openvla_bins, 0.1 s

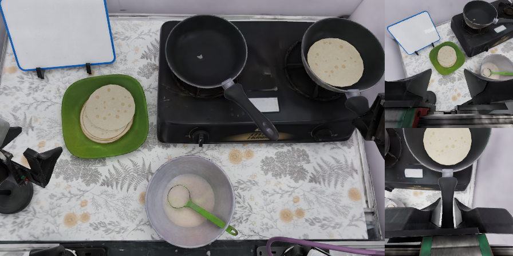R 389 -19 643, -11 -46 88, 99 -4 10, 30. L -305 24 559, 36 -68 64, 91 40 -8, 92. Camera 852, 3 -26 -96

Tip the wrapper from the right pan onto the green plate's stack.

127 128 128 128 128 128 0 128 128 128 128 128 128 255
